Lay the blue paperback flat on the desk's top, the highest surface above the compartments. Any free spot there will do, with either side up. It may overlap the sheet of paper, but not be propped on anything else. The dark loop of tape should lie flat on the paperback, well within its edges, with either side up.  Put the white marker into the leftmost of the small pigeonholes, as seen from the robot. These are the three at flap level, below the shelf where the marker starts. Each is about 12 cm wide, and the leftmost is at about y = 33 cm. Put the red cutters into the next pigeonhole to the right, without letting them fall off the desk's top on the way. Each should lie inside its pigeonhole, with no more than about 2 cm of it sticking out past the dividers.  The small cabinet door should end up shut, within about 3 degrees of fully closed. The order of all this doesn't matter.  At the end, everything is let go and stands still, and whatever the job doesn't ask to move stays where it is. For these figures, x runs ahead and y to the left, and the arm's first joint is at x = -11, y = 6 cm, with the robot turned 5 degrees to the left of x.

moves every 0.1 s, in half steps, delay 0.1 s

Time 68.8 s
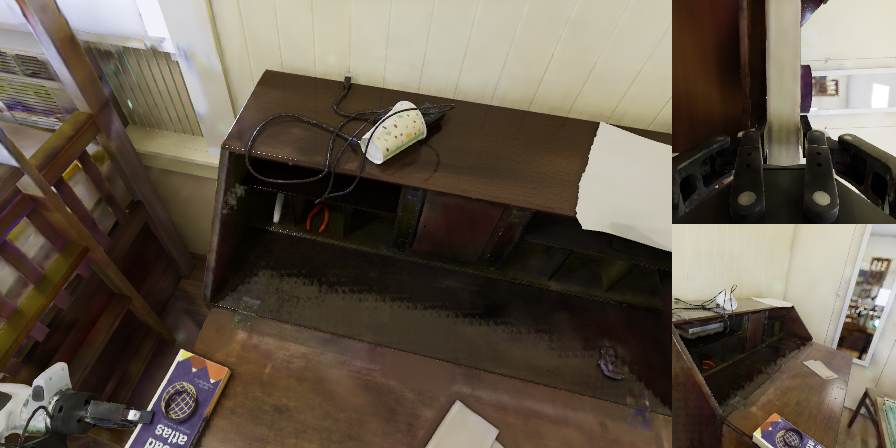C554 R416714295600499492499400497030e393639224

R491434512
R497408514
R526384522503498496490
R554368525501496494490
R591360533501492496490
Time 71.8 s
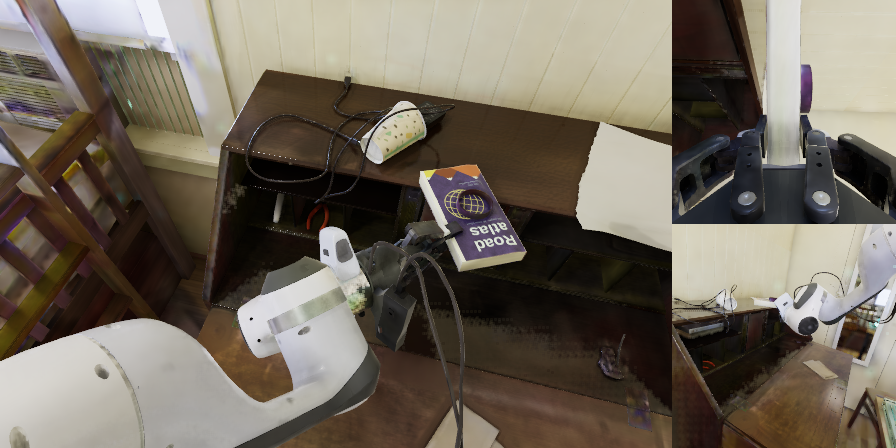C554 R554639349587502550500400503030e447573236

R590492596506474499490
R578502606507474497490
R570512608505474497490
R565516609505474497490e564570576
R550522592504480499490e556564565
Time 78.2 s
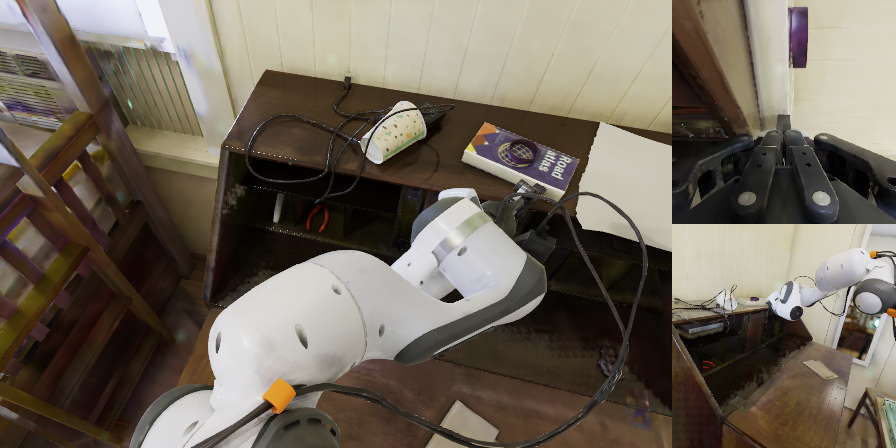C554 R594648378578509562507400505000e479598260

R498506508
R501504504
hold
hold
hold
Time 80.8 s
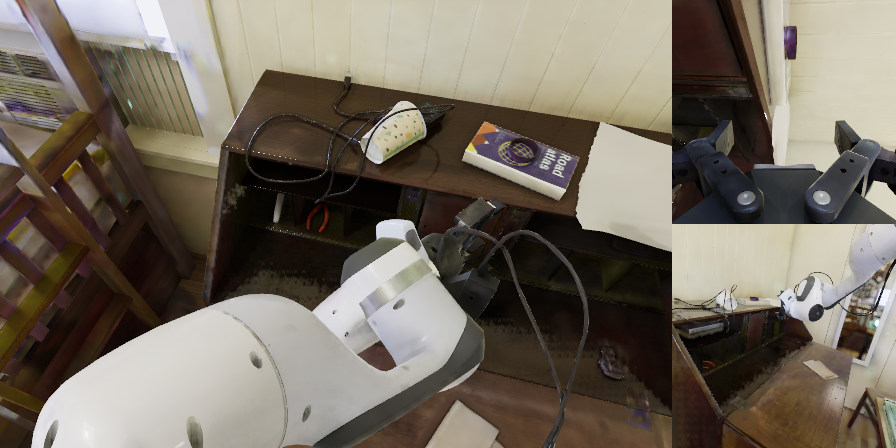C554 R566642356578512562509401508088e463571238

R490490478
R490494480
R491496482
R496498489
R499500496
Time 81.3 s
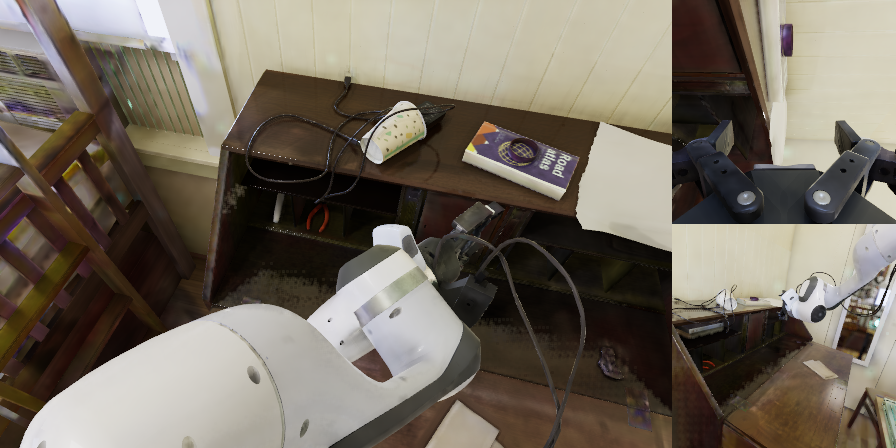C554 R565641353578511562509401507088e463569236

hold
R501500504
R501500504
R501500504
R503500505
R503500505
R503500505
R503500505
R503500505
R503500505
R503500505
R503500505
R503502505
R502502502
R502504500
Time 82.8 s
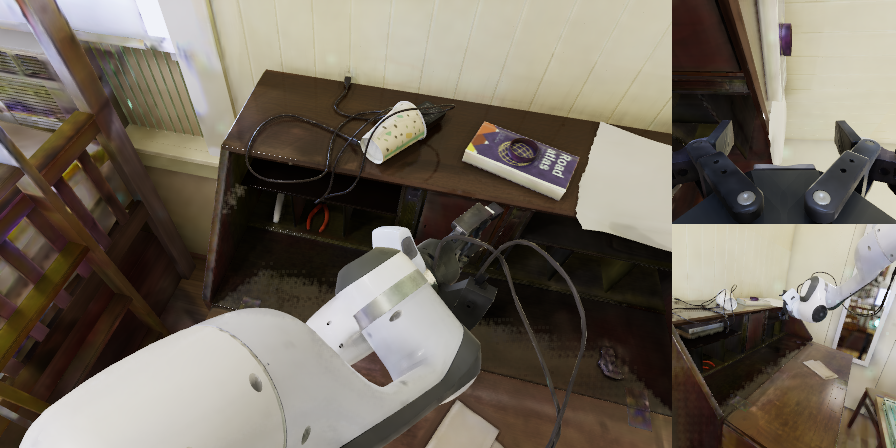C554 R565641353578511562508401507088e464569235

hold
hold
hold
hold
hold
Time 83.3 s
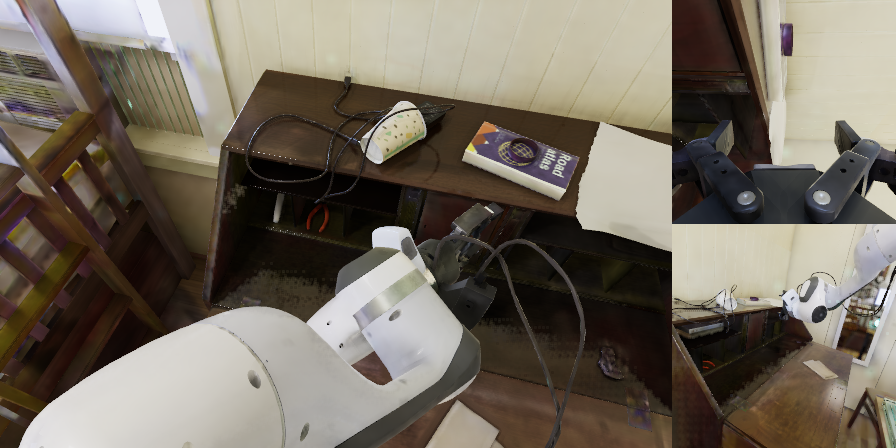C554 R565641353578511562508401507088e463569235

done
